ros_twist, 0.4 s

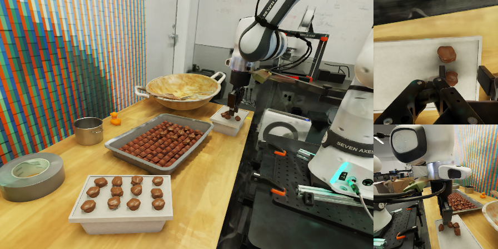R 362 -144 103, -2 1 -100, 8 100 1, 43. Camera 213 680 414, 35 -83 -43, -90 -43 9

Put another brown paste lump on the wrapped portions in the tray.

twist: {linear: {x: -0.024, y: -0.018, z: -0.008}, angular: {x: -0.01, y: 0.00, z: 0.04}}
gripper: {position: 0.043}
